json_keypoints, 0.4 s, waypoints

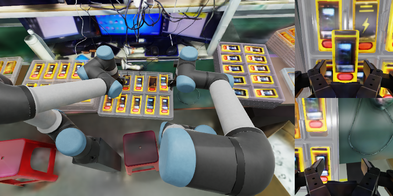R 311 -231 139, 0 -1 -100, -9 -100 1, 68. L 369 149 98, -1 0 -100, -9 -100 0, 68. Camera -171 -40 925, 48 -1 -88, -3 -100 0
{"right": {"points": [311.2, -230.3, 259.1, 315.2, -187.4, 138.7, 307.1, -275.1, 139.4]}, "left": {"points": [370.0, 148.9, 218.3, 365.4, 104.9, 98.4, 373.4, 193.0, 98.3]}}

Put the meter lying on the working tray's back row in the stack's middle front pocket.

{"right": {"points": [311.1, -230.2, 259.3, 315.1, -187.5, 138.9, 307.0, -275.1, 139.7]}, "left": {"points": [376.0, 147.5, 183.1, 371.2, 103.6, 63.1, 379.3, 191.7, 63.1]}}
